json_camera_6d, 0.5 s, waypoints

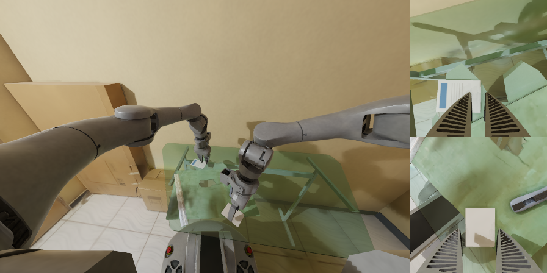R 133 338 533, -5 85 53, 65 -38 66, 70. L -5 172 815, 8 72 69, 92 22 -33, 25. Base. Camera 602, 0 -86 -51
{"right": {"position": [0.133, 0.338, 0.533], "rotation": [-0.757, -0.374, 0.536, 0.652, -0.375, 0.659], "gripper": 0.070}, "left": {"position": [-0.005, 0.172, 0.815], "rotation": [0.392, -0.660, 0.641, 0.917, 0.223, -0.331], "gripper": 0.025}, "base": [0.000, 0.000, 0.000]}

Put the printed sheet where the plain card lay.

{"right": {"position": [0.134, 0.351, 0.540], "rotation": [-0.757, -0.375, 0.535, 0.652, -0.376, 0.659], "gripper": 0.069}, "left": {"position": [-0.005, 0.186, 0.823], "rotation": [0.396, -0.653, 0.645, 0.916, 0.228, -0.331], "gripper": 0.024}, "base": [0.000, 0.000, 0.000]}
